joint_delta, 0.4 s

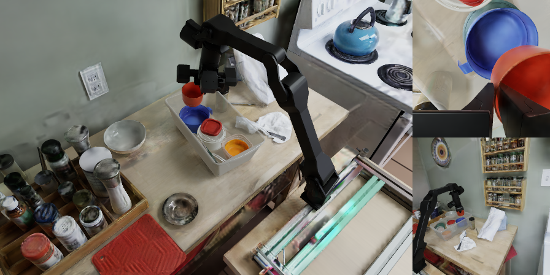R joints 8 124 125 -81 0 -136, 451 60 162, 17 3 -98, 59 80 13, 2. Camera -147 556 815, 50 -43 -75, -64 -77 0

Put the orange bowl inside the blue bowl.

R501511511498495493498
